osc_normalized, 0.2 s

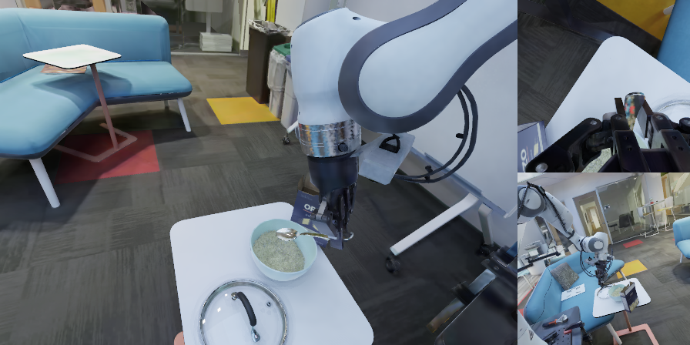R 392 329 192, -35 -13 -93, -34 94 0, 15. Camera 226 661 546, 64 -51 -58, -55 -83 12

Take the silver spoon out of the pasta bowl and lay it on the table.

[-0.077, 0.020, -0.015, -0.014, -0.123, -0.185, 0.99]
